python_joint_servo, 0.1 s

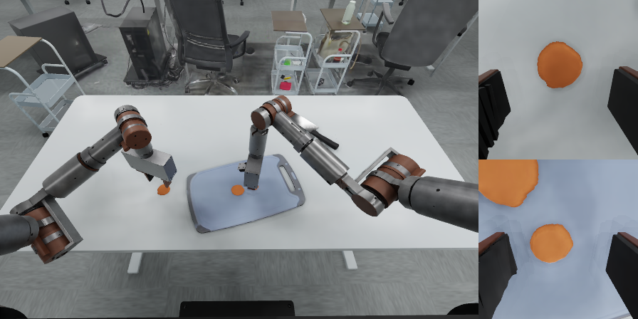R joints -45 97 62 -58 16 100 -37, 585 -56 41, 1 1 -100, 97 -22 0, 57. L joints -116 -81 130 -101 -26 113 -36, 570 264 63, 0 0 -100, -38 -93 0, 59. Torso joints 553. Base. Head 0 53. Camera 156 3 721, 60 -1 -80, -1 -100 1
right.servo_j([-0.785, 1.700, 1.088, -1.020, 0.282, 1.747, -0.640])
right.gripper.move(0.057)
left.servo_j([-2.023, -1.414, 2.269, -1.770, -0.456, 1.976, -0.635])
left.gripper.move(0.059)
torso.move(0.553)
base.move(0.000, 0.000, 0.000)
head.move(0.000, 0.924)

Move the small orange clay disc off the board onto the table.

right.servo_j([-0.788, 1.702, 1.086, -1.004, 0.278, 1.730, -0.644])
left.gripper.move(0.060)
head.move(0.000, 0.921)
